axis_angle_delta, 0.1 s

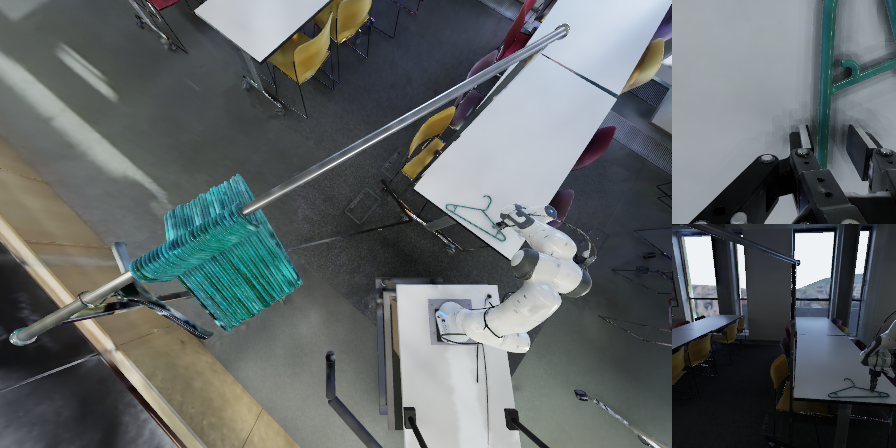R -350 -526 15, 2 2 -100, 82 57 2, 31. Camera 665 -274 1329, 0 -19 -98, -100 -1 0

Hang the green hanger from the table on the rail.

position: -0.3 -0.2 0.0; rotation: -0.72 0.70 0.03 1.3; gripper: 0.0
